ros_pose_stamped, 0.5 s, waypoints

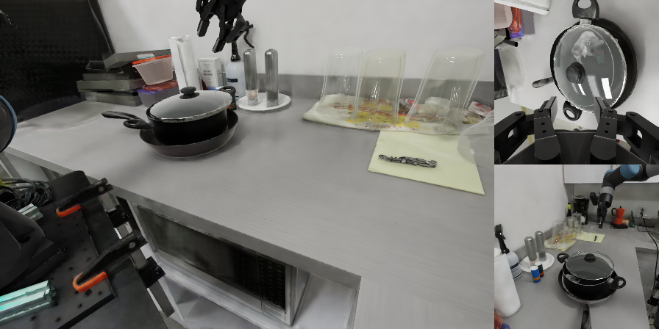R 522 -83 301, 5 63 -77, -12 -76 -63, 46. Camera 0 -468 350, 72 44 -54, 47 -88 -9
pose: {position: {x: 0.5222, y: -0.0833, z: 0.3006}, orientation: {x: -0.939, y: 0.064, z: -0.002, w: 0.338}}
gripper: {position: 0.0462}

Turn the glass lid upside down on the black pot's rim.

pose: {position: {x: 0.5150, y: -0.1104, z: 0.1807}, orientation: {x: -0.801, y: 0.029, z: 0.003, w: 0.598}}
